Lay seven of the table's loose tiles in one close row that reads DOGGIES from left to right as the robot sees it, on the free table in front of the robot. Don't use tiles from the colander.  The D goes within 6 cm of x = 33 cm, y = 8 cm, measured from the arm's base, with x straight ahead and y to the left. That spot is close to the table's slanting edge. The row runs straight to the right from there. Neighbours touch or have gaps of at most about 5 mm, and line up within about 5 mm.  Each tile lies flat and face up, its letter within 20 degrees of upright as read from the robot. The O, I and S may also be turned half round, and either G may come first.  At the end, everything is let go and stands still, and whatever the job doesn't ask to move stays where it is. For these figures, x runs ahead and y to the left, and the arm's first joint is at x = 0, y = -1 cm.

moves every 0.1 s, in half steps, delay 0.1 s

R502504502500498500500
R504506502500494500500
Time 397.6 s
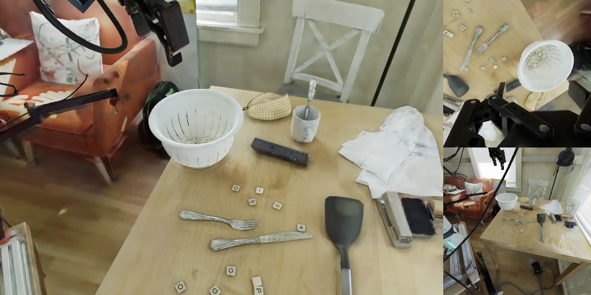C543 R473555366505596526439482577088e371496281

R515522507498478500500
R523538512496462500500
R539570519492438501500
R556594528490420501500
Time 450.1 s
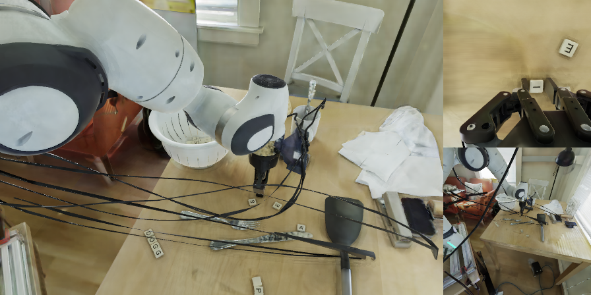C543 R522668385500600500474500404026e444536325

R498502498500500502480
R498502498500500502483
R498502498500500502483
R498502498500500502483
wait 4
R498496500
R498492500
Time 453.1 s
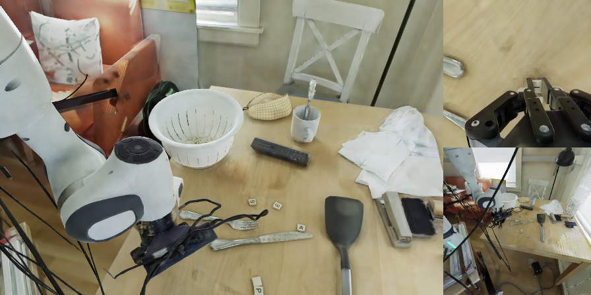C543 R462666333497600499417497445017e416503306

R496508502502508494490
R500502504502506494490
R501498508502506494490
R501498512502506494490
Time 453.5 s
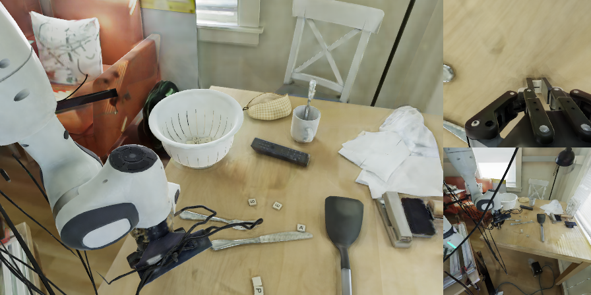C543 R461668332497600499416497446017e417504308

R497498514502506494490
R495498516502506494490
R495498516502506494490
R495498516502506494490
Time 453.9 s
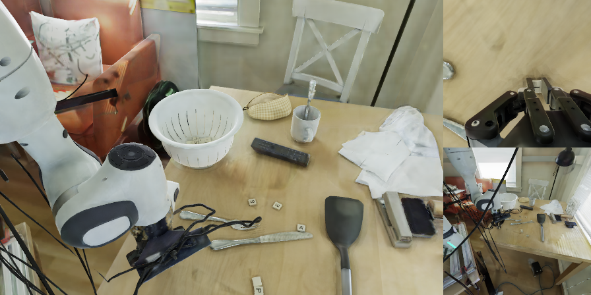C543 R460668333498600499416497446017e417504308

R497498512502504494490
R499498510502504494490
R498498506502506494490
R500498506504506494490
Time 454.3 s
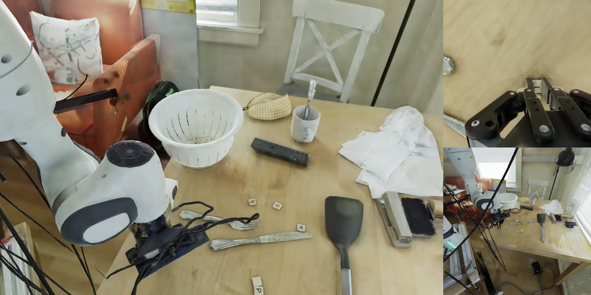C543 R460668334498600499416498446017e417504309

R500498506504506494490
R500498504504506494490
R498498502502504496490
hold
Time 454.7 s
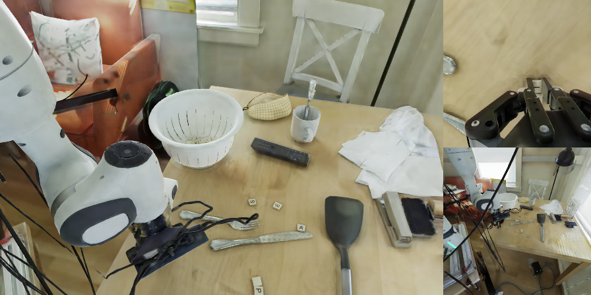C543 R460668335500600500415500447017e417505309

hold
hold
hold
hold
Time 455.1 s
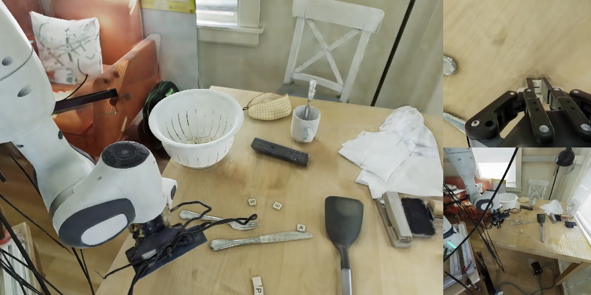C543 R460668335500600500414500448017e417505309

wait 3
R498498500500500500519
R498496500500500500519
R498492500500500500519
R498488500500500500511
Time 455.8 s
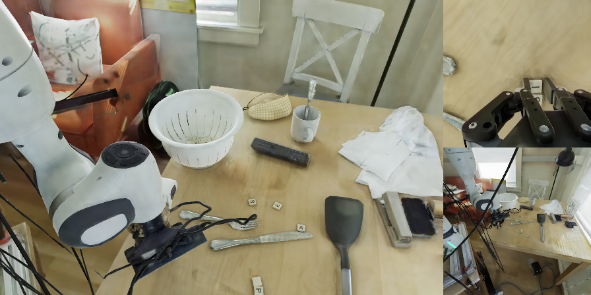C543 R460669335500600500414500448030e417505309

R500470500
R502452500
R521438511500510500500
R537426519500520500500
